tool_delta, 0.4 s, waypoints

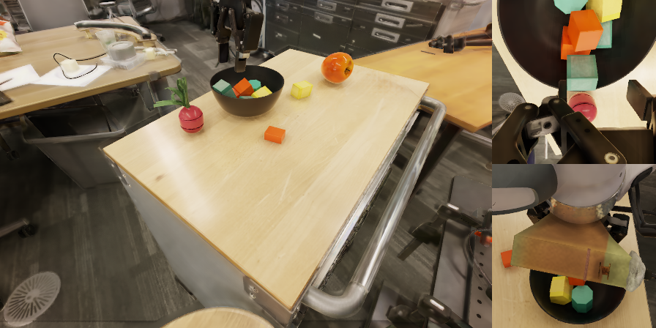R -35 194 491, -13 98 -12, 58 -3 -81, 63. Camera 313, -2 70 71, 100 2 0

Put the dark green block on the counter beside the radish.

R501490506501502503499
